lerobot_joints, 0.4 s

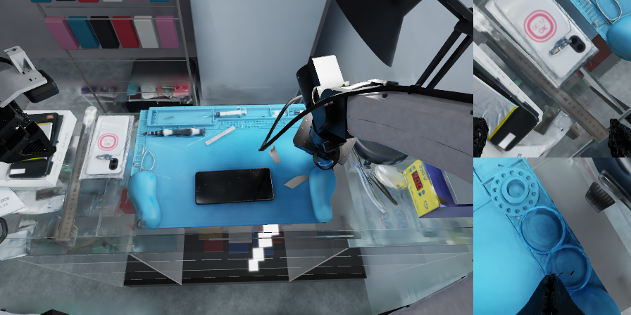R joints 13 101 60 -33 16 41, 361 -198 45, 32 -22 -92, -52 -86 3, 3. L joints 23 99 87 -71 14 66, 327 325 156, 19 -19 -96, -70 -71 0, 86. Camera 54 -2 561, 48 -3 -87, -3 -100 2
{"right_j1.pos": 12.9, "right_j2.pos": 100.7, "right_j3.pos": 60.1, "right_j4.pos": -33.1, "right_j5.pos": 16.5, "right_j6.pos": 40.7, "right_grip.pos": 3, "left_j1.pos": 22.9, "left_j2.pos": 99.2, "left_j3.pos": 86.7, "left_j4.pos": -71.4, "left_j5.pos": 14.5, "left_j6.pos": 66.3, "left_grip.pos": 92}

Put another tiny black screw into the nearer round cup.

{"right_j1.pos": 8.3, "right_j2.pos": 99.2, "right_j3.pos": 60.1, "right_j4.pos": -33.7, "right_j5.pos": 13.6, "right_j6.pos": 36.7, "right_grip.pos": 1, "left_j1.pos": 22.9, "left_j2.pos": 99.2, "left_j3.pos": 86.7, "left_j4.pos": -71.4, "left_j5.pos": 14.5, "left_j6.pos": 66.3, "left_grip.pos": 91}
